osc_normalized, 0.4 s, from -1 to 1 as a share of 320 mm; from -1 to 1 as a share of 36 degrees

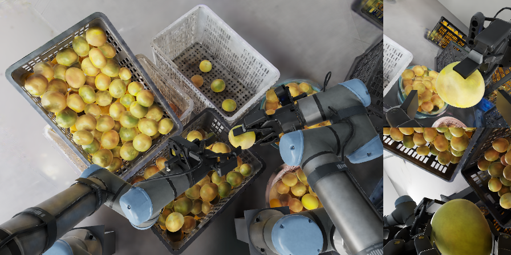R 279 -195 608, -16 85 -50, -29 -53 -80, 59. L 265 -156 619, 50 -81 -30, -55 -56 62, 88. Camera 93 5 1332, 30 -9 -95, -10 -99 6

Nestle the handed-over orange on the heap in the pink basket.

[0.001, 0.000, 0.002, 0.000, 0.000, 0.000, 0.55, -0.001, 0.002, 0.003, 0.000, 0.000, 0.000, -1.00]
